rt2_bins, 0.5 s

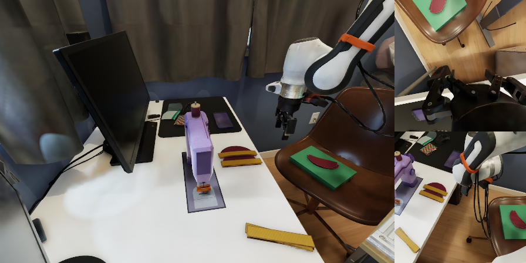R 453 110 52, -2 -1 -100, -82 57 1, 89. Camera 98 691 460, 74 -39 -55, -48 -88 -2

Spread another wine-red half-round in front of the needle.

0 117 79 100 128 128 112 0
